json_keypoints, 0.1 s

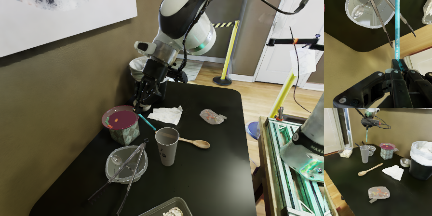R 597 208 333, 24 57 -79, -86 50 10, 6. Camera 359 558 645, 32 -74 -60, -93 -38 -2
{"arm": {"points": [568.0, 140.6, 427.2, 608.3, 201.8, 331.2, 585.6, 215.1, 333.8]}}

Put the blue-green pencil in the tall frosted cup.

{"arm": {"points": [530.4, 112.5, 419.7, 562.0, 183.9, 328.0, 543.2, 190.5, 328.8]}}
